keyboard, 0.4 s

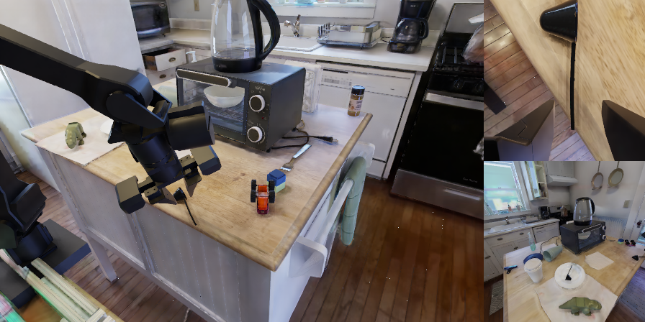R -131 357 421, 12 94 32, 89 -24 39, 29. Camera 419, -1 55 84, 100 2 0

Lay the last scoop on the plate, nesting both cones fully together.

> d1 f19 w7 x8
